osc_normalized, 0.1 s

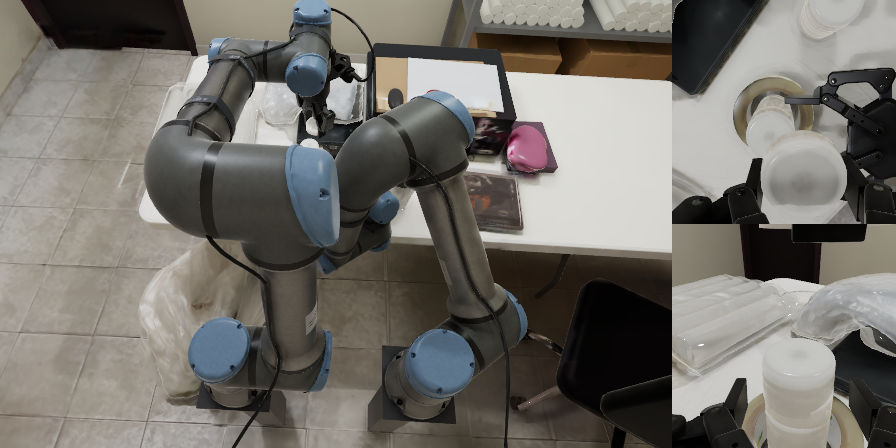R 575 78 107, 74 62 -27, 64 -77 0, 70. L 576 73 212, 0 0 -100, -77 -64 0, 53. Camera -181 -4 972, 52 1 -85, 5 -100 2

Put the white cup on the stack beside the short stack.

[-0.092, -0.090, 0.060, -0.069, 0.076, -0.005, -0.59, 0.030, -0.120, -0.046, 0.000, 0.000, 0.000, 0.16]
